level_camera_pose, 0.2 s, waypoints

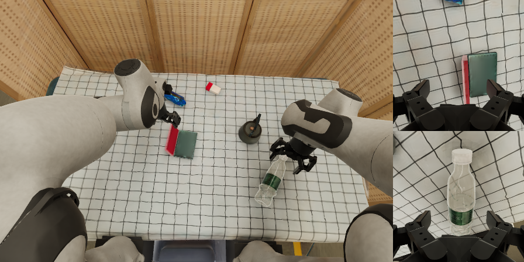R 329 769 179, -23 90 -36, 84 0 -54, 85. L -112 756 337, 17 99 -4, 96 -17 -23, 85. Camera 874, 1 93 38, 100 -1 0
R582692295477590464584500446085 L472689334517599496596483477085

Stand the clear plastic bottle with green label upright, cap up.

R583692294477590464585500447085
